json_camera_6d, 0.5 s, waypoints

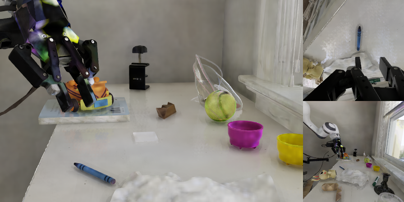R -105 -1 539, 42 89 -20, 69 -17 70, 36. Camera 220, 0 -97 -23
{"arm": {"position": [-0.105, -0.001, 0.539], "rotation": [-0.589, 0.433, 0.682, 0.691, -0.166, 0.703], "gripper": 0.036}}

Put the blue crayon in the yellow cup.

{"arm": {"position": [-0.099, 0.085, 0.536], "rotation": [-0.567, 0.494, 0.659, 0.679, -0.172, 0.714], "gripper": 0.036}}
